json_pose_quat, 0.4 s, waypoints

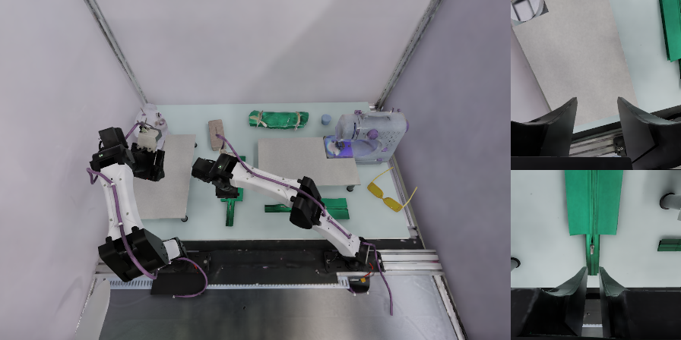R 217 133 111, 37 1 -93, -2 -100 -1, 16. L 258 379 219, 56 -14 -82, -29 -95 -3, 54. Camera -183 19 958, 51 2 -86, 0 -100 -2
{"right": {"position": [0.217, 0.133, 0.111], "rotation": [0.004, -0.982, 0.009, -0.188], "gripper": 0.016}, "left": {"position": [0.258, 0.379, 0.219], "rotation": [0.030, 0.942, -0.147, 0.300], "gripper": 0.054}}

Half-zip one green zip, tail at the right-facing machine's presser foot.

{"right": {"position": [0.210, 0.134, 0.079], "rotation": [-0.012, -0.982, 0.011, -0.186]}, "left": {"position": [0.230, 0.381, 0.213], "rotation": [0.062, 0.937, -0.188, 0.289]}}
